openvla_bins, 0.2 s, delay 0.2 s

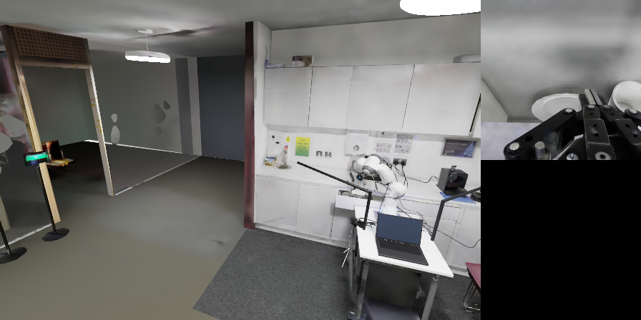R 1365 405 2827, 24 64 73, -92 -10 39, 0. Camera 1160, 0 -95 -30

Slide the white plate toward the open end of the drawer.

131 139 138 125 128 130 1
